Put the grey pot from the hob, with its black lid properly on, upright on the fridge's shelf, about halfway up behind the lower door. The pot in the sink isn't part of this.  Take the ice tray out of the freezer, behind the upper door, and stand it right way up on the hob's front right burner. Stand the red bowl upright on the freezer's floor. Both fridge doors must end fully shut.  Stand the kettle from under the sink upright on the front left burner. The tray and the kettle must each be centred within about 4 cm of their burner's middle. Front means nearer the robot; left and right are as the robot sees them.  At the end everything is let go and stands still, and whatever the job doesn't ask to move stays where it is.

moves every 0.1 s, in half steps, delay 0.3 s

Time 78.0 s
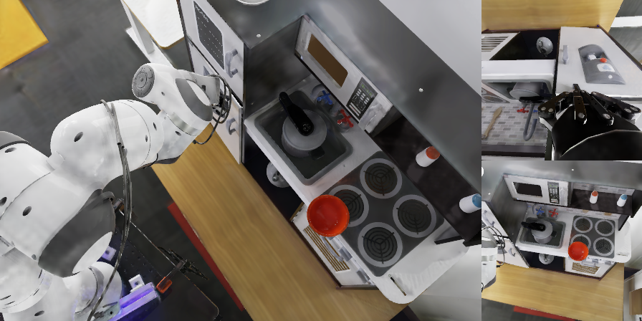C572 R490751377546583531443502582000e431626275

R510510517
R508510517
R508512517
R507510514
R505508512
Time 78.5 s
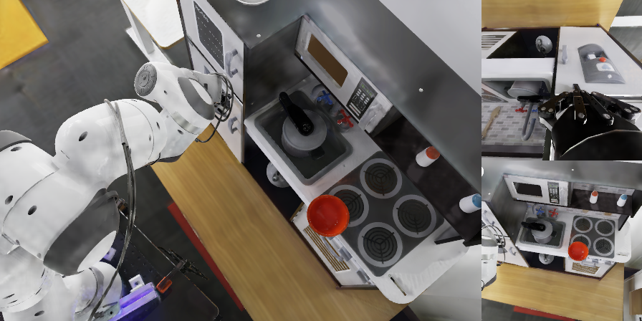C572 R491751378546583531442501582000e433627276

R502506507
R502500507
R505496505
R505494503
R505494503
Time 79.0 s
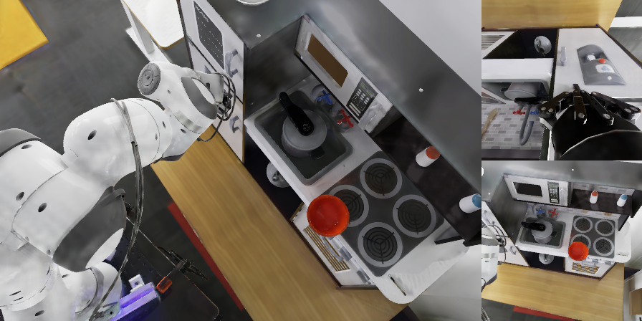C572 R491753379545584531442501581000e434628277

R495482497
R486472488
R463450468502498499540
R442428446502498499540
R422416418500500500540
R409414394496502499537
